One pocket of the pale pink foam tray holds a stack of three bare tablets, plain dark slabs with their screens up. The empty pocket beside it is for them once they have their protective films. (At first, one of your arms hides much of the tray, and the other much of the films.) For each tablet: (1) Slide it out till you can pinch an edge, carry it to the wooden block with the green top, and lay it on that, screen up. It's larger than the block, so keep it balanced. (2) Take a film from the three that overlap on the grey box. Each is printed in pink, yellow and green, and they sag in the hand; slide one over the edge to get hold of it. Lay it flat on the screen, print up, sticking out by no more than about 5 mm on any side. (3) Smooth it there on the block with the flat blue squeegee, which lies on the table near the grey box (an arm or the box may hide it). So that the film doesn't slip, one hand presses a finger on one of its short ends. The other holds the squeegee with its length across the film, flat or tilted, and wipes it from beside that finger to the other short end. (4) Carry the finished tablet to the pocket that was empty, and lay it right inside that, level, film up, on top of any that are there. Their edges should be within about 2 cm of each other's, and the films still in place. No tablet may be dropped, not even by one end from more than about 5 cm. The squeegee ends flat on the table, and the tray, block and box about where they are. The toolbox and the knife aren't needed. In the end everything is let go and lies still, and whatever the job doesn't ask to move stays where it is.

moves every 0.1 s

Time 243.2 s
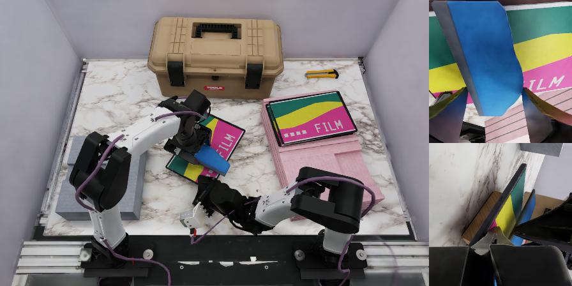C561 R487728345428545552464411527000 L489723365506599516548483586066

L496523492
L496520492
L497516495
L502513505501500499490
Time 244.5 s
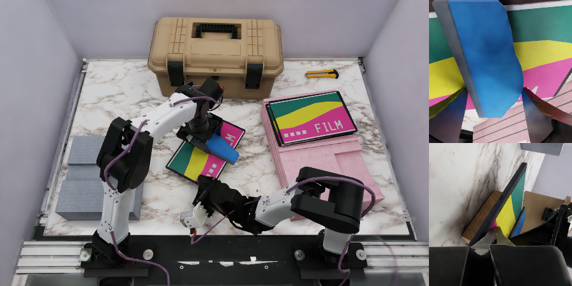C561 R488728345428545553464411527000 L499726379506599514551485585066

L522499549508496497490
L517500543505497499490
L514503540503497500490
L510504534501497501490
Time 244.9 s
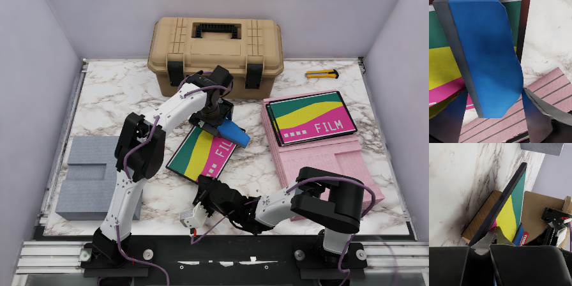C561 R488728345428545553464411527000 L507725392510597521550477583066

L505506529500495502490
L503506526501494502490
L501507523501494502490
L500507521502493501490
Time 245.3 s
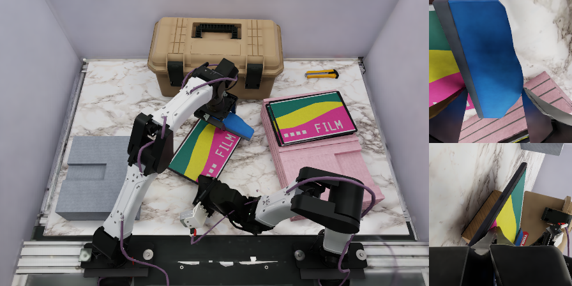C561 R488728345428545553464411527000 L511725399508597521549477584066

L499507520503492501490
L498506518503492500490
L498506520504491500490
L499507520504492500490
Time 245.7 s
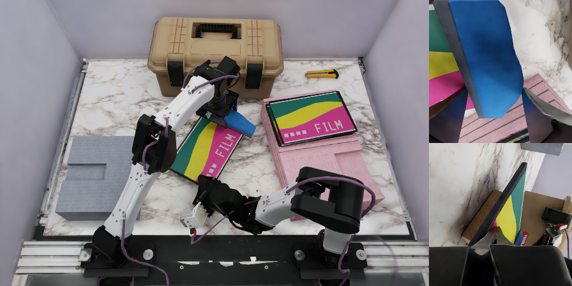C561 R488728345428545553464411527000 L512725401508597522546477586066

L498506520504492500490
L498506518504492500490
L497506517504493500490
L497506516504493500490
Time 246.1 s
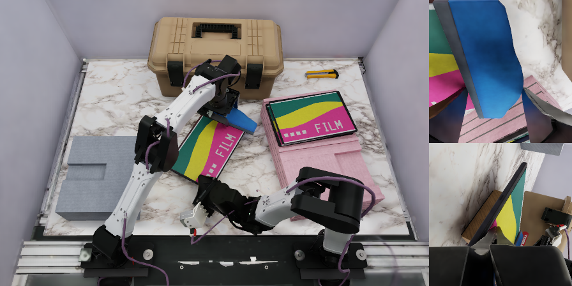C561 R488728345428545553464411527000 L513725403508597524543475587066

L497506515504494500490
L496507514503495500490
L496507514504495500490
L500500500500500500490
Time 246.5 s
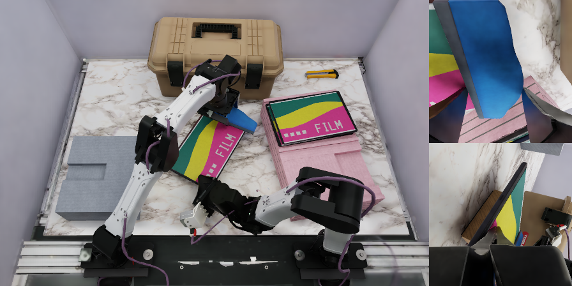C561 R488728345428545553464411527000 L513725403508597524542475587066

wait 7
L500500502501500500490
L499500504501499500490
L499500508503498500490
L498500513505497499490
L498492514508496498490
L497484515510496497490
L494473508511496497490
L492462504512497496490
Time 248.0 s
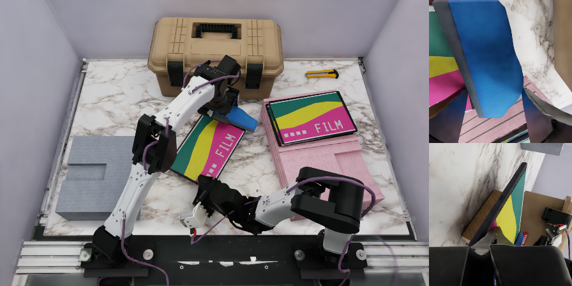C561 R488728345428545553464411527000 L513725405509596527541471587066

L483456493512499498490
L476450482511502498490
R500486500 L466446482510516504490
R500470500 L459446488510530509490
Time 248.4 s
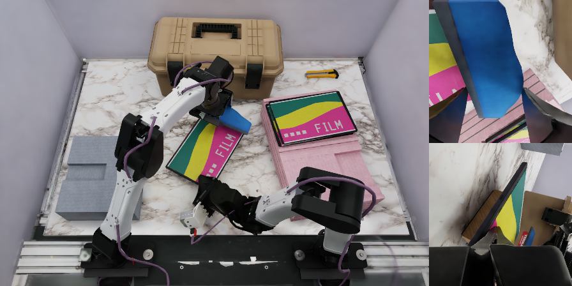C561 R488728345429546553463411527000 L507718399508594532542468585066

R503458506497502501514 L450450496510544516490
R501447514497504504506 L441460493508553522490
R500440533495510511508 L436462489506560526490
R504438549493515515500 L437456487506564526490
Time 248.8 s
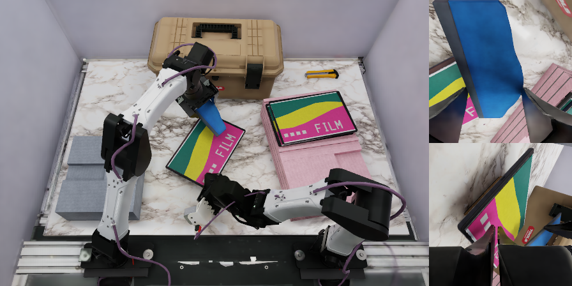C561 R494723346436557551456418537006 L490709400506593535580475554066

R513439562491520518510 L437454487505567525490
R519440566490523520509 L437457486503568525490
R524439564491524522513 L437466487500569525490
R527437562492524523508 L438476487498569525490
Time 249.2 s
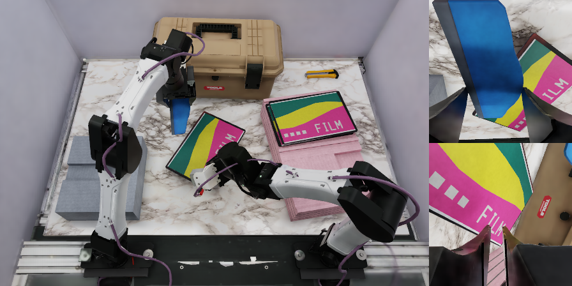C561 R506717364447563557473424559019 L471702400503594534600497500066

R533435558493524524512 L440485490495569523490
R536433556493524525508 L442492492494569521490
R541430551495525525513 L444500494492569519490
R543430547496525525508 L447508496490569517490
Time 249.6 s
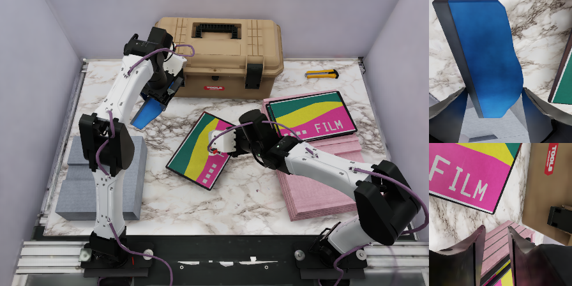C561 R523709377457567561501433574033 L453704400500596526581515444066

R547430541497525525513 L450517495487569515490
R549430536498525525508 L454521496485569512490
R552430530499526525513 L462528496485565509490
R553429525500526525507 L468535496485561506490
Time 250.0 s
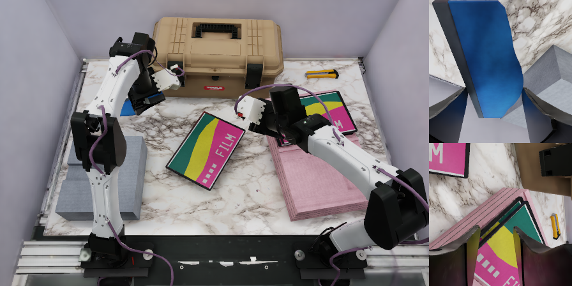C561 R541701384465569563529444578044 L439708401498598518541517410066

R554428519501526524512 L479544495486550503490
R555428515502526524508 L487548496489541500490
R554429508504526523513 L496549499493527498490
R554430502504526523508 L501549499496518497490
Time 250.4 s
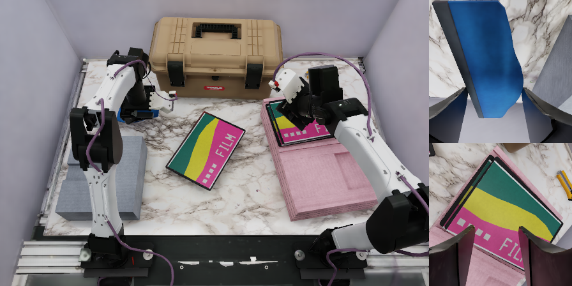C561 R561691385473572564560460569058 L432720400497600506502506400066

R551431495505526523512 L504545500498510496490
R550430491506526522508 L505542500499506496490
R546432486507526521513 L505534500500504496490
R543434482508525521508 L505530498500503496490
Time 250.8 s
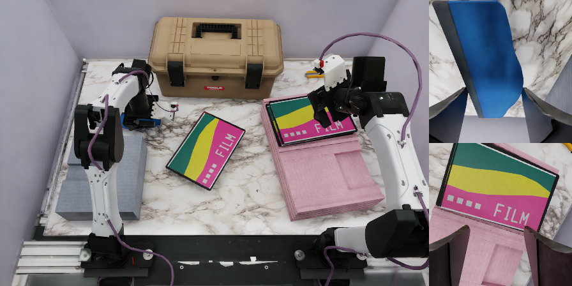C561 R579681378480573565584479549072 L432732400497600506495506400066

R536438481509523519510 L504524496499503496490
R531441481510521517506 L504521495499502496490
R521446486511517513507 L504518494498502496490
R516450490512514510500 L504516493497502497490
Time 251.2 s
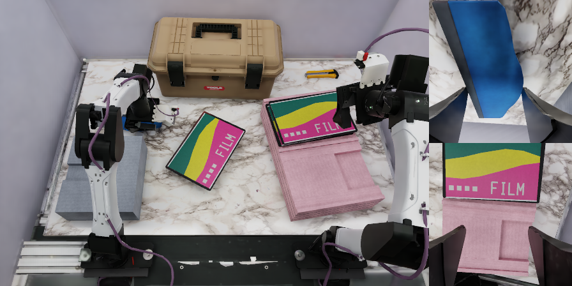C561 R591671367485574566597498524083 L432738401498600508494508400066

R511456497513510507500 L504514492497502497490
R509459502515507504500 L504512491496502497490
R506462509516503501500 L504509490496502497490
R505463513517501498500 L504508490496502497490
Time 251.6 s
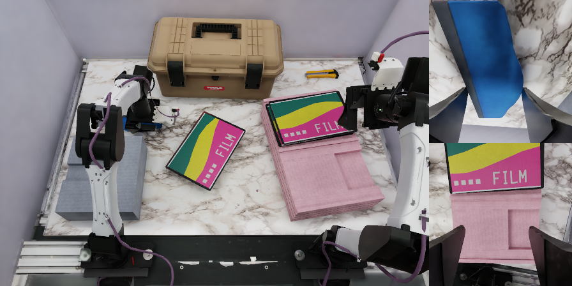C561 R592670362486575564599506515084 L432739402498600508494508401066

R504463516518499496500 L504507490496502497490
R505463518518499496500 L504507490496502497490
R506462519519499495500 L503506490496501497490
R506462519519499495500 L503504493497501498490
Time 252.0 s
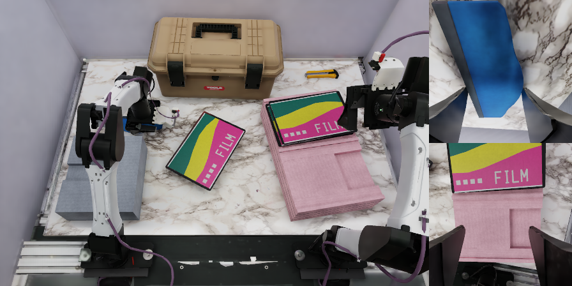C561 R592668362485574565599507515084 L432740401499600507494507400066

R506465519518499495500 L503503492497501498490
R506473517515499496500 L502502494
R505482516512499496500 L502502494
R505490515508499497500 L502501494
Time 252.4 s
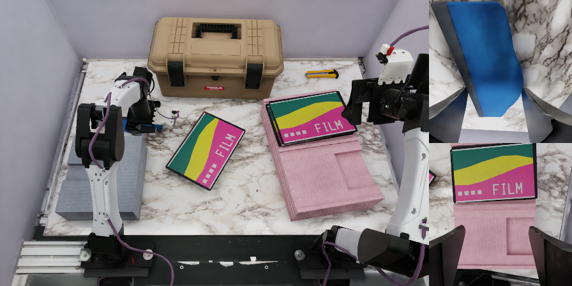C561 R593662364487567573599503515084 L432740401500600507492507401066

R504494512506500497500 L501501494
R503497508503500498500 L501501494
R502500505 L501501494
R501502502 L501502494
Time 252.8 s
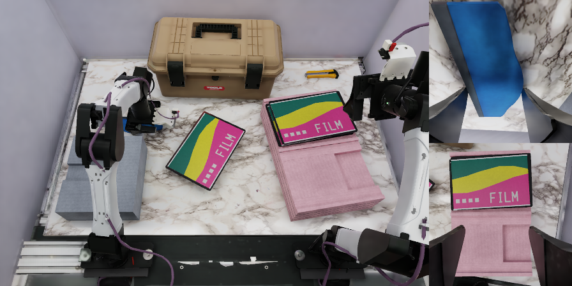C561 R593660367488564576599501516084 L432740401500600507492507401066

R501503501 L501501494
R500504500 L501501494
R500504500 L501501494
R500504500 L501501494
R501503499 L501501494
R501503499 L501502494
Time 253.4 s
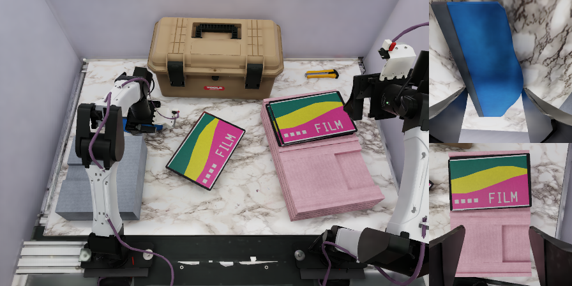C561 R594660367488564576599500515084 L432740401500600507492507401066

R501502499 L501501494
R500501498 L501501494
R500501498 L501501494
R499501498 L501501494
R499501498 L501501494
R499501499 L501501494
L501501494
L501501494498499499515
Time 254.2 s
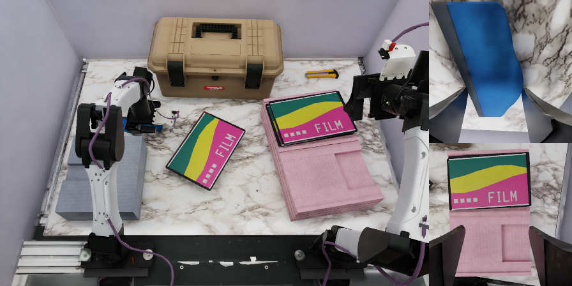C561 R594660367488565575599500515084 L432740401500600507492507401066

L501501494498499499515
L501501494498499499514
L501502494
L500502494498498500500
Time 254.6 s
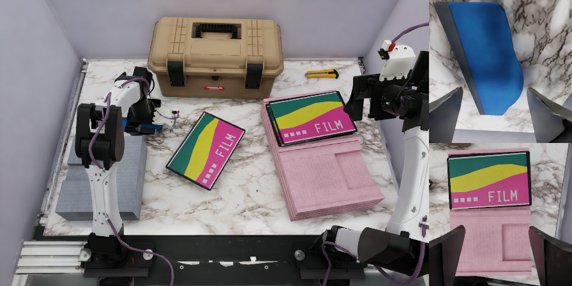C561 R594660367488565575599501515084 L433740401500600507491507401078

L500502494498498500500
L500502494498498500500
L500486494
L500470494
L506455492499499500500
L511440498504501502500
L525429499511504503496
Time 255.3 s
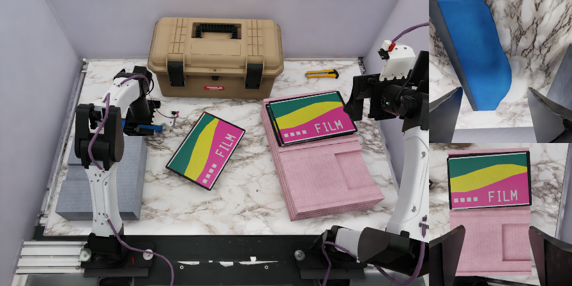C561 R594660367488565575599501515084 L434736396501600500491500400079

L538424498517506505500
L549426491521508506492
L551434483522508507495
L546444477523507506492
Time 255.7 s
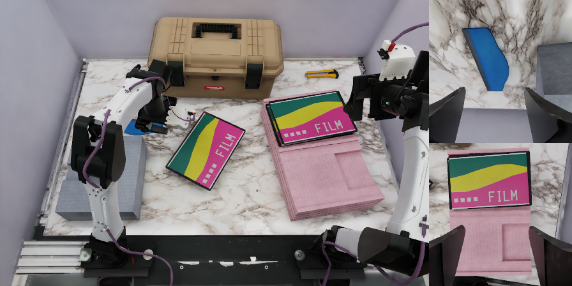C561 R594660367488565575599501515084 L450718390499599513477513404072

L541448479525505505495
L538450479528504503492
L537450479529504500495
L536456476531504497493
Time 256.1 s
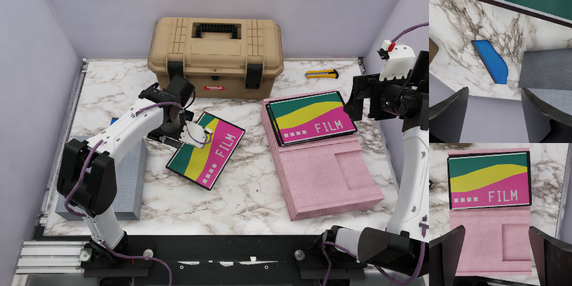C561 R594660367488565575599501515084 L463709377499596529465527410064

L535462474531504495500
L533473469532504491500
L532479468533504488500
L528490464533504483500
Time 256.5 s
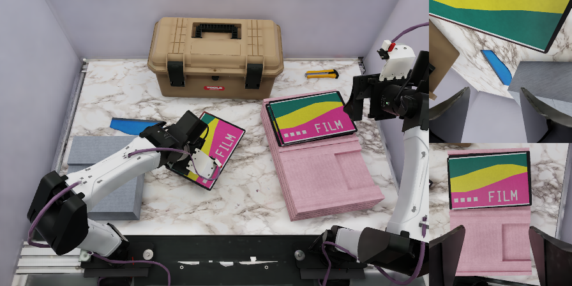C561 R594660367488565575599501515084 L472708360508588546454544423061

L526494464534503479500
L521501466532502474500
L519504469531501470500
L515505479528499468500
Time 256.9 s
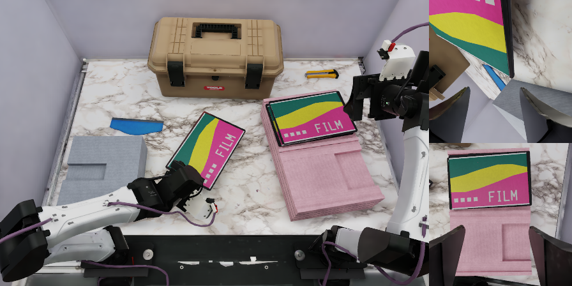C561 R594660367488565575599501515084 L474719342526576560451564440061

L514504486525498468500
L515499499523495470500
L516496508521494472500
L517492515519493474500
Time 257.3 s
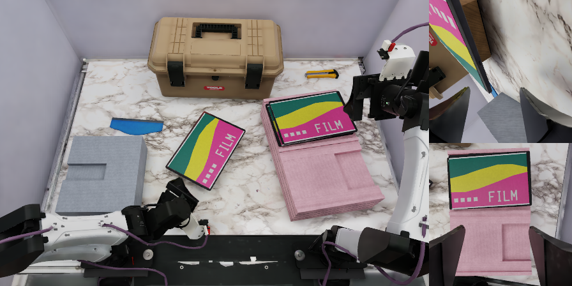C561 R594660367488565575599501515084 L473730336538563568459577452061

L518490517518493475500
L520485517517494477500
L521481516517495478500
L521475514515495478500
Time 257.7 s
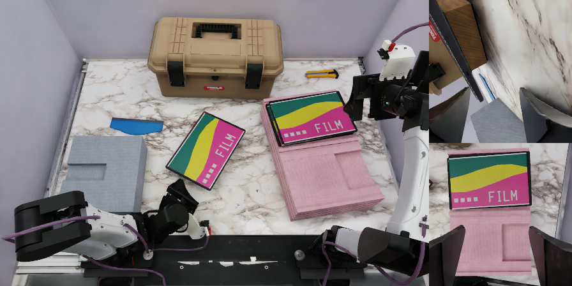C561 R594660367488565575599501515084 L475735339540553574465584459060

L516478511511496481500
L513478508508497484500
L511479507507497486500
L511479506506497488500
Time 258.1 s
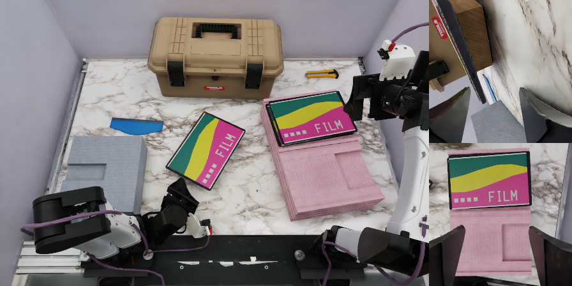C561 R594660367488565575599501515084 L476734339543548576470588462060

L511481506505497489500
L509482506505497490500
L509482506505497490500
L509483506505497491500
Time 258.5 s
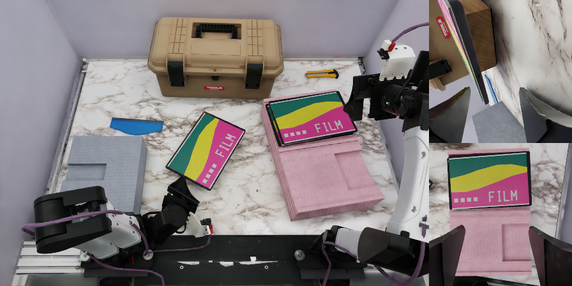C561 R594660367488565575599501515084 L477733340544546577473589463060

L507486505504497493500
L505490504503497495500
L504493503501498496500
L504495503
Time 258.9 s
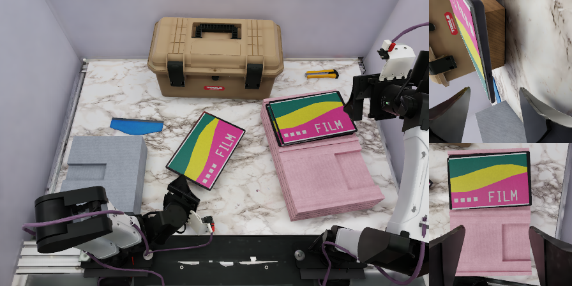C561 R594660367488565575599501515084 L478730341545541580478591466060

L503497501
hold
hold
hold
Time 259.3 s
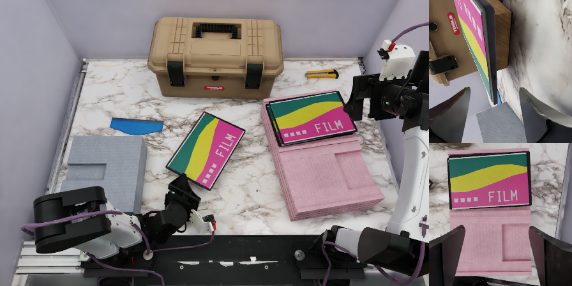C561 R594660367488565575599501515084 L479729341545539580481592466060

L499502500
L499503500
L500502500
hold
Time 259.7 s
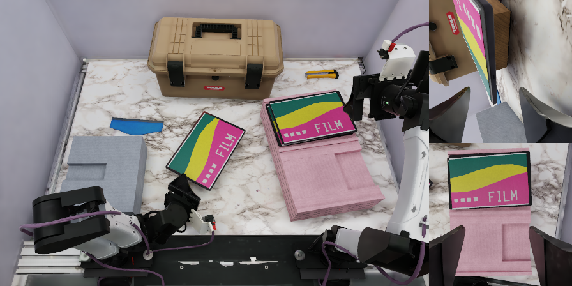C561 R594660367488565575599501515084 L478729341545540580480592465060

hold
hold
hold
L501501501
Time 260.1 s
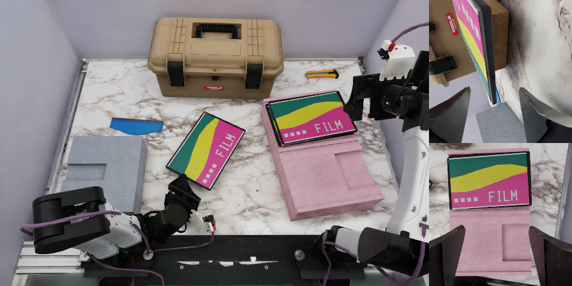C561 R594660367488565575599501515084 L479729341545540579480592465060

L502501502501501500500
L503501505
L505500507503500500500
L507497510504501498500
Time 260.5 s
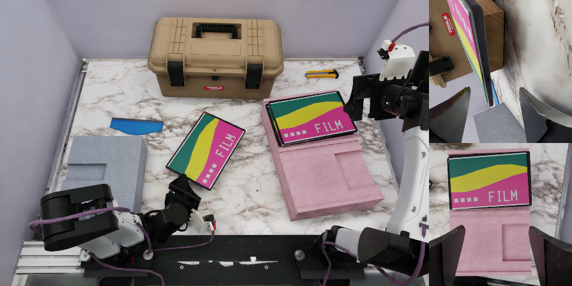C561 R594660367488565575599501515084 L479731342544542579479591464060

L509495511505501497500
L509493512506501496500
L510491511506501496500
L511491511507502495495
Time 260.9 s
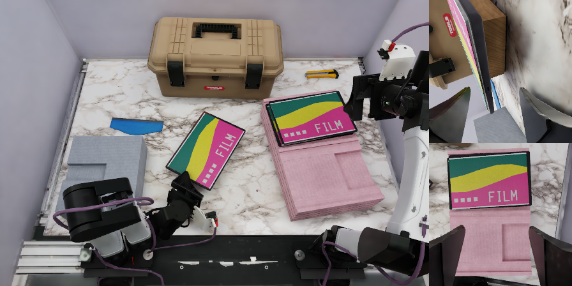C561 R594660367488565575599501515084 L480732345544539580480592466059

L510490511507502495495
L509492512507501496495
L509490512507501496500
L510489512507501495500
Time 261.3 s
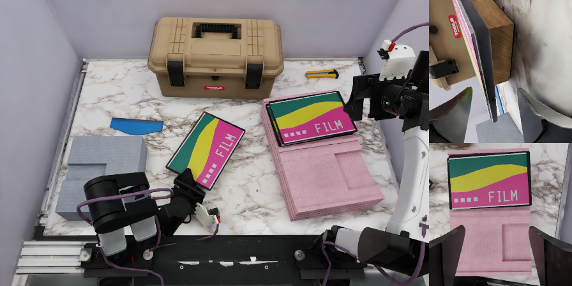C561 R594660367488565575599501515084 L482732348545535582482594470055

L509491511507502495500
L508492509506502496500
L507493508506502497500
L506491505505501497500
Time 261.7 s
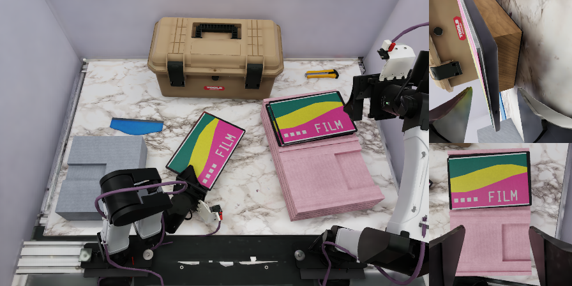C561 R594660367488565575599501515084 L484732350547531583484595473055

L504491504504501498500
L501494502503501499460
L500495501503501499460
L500495501502501499460
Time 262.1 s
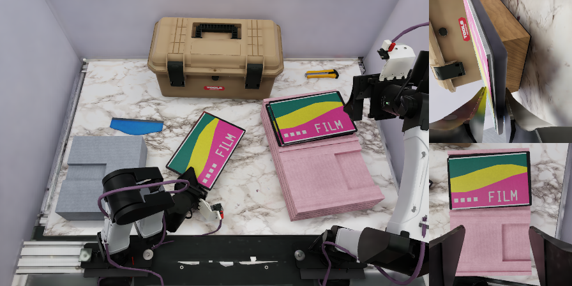C561 R594660367488565575599501515084 L485731351547529583485596475020

L499497500502500500481
L499497500501500500481
L499498500501500500481
L499486500504500499490
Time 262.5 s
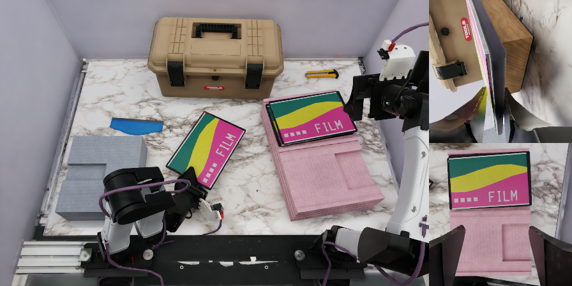C561 R594660367488565575599501515084 L485730351548528583486596476019

L499473500507500497490
L499461500509500496490
L499455500511500495484
L497460499509500497488
